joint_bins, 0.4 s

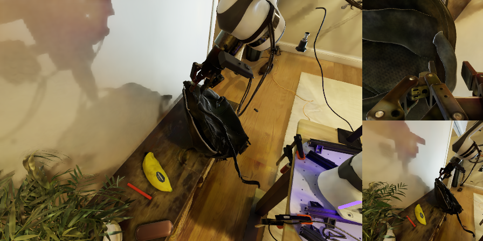R joints -15 2 3 -135 53 145 -9, 561 -56 360, 37 38 -85, 61 59 53, 39. Camera 369 430 782, 31 -58 -76, -88 -47 0

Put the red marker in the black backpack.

127 121 126 127 122 123 133 115
